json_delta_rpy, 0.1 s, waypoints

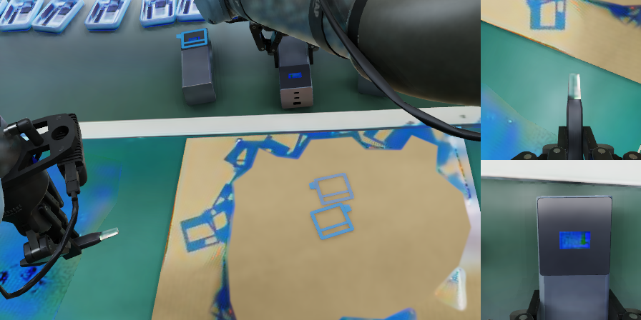R 741 45 28, 0 1 -100, -7 100 1, 56. L 303 307 126, 3 -9 -100, -93 -38 0, 17. Camera -12 -16 673, 62 16 -77, 9 -99 -14

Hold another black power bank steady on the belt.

{"right": {"position": {"x": -0.4, "y": -0.2, "z": -1.4}, "rotation": {"roll": -0.1, "pitch": 0.1, "yaw": 0.0}, "grip": 0.18}, "left": {"position": {"x": 0.3, "y": 0.9, "z": 0.3}, "grip": 0.00}}
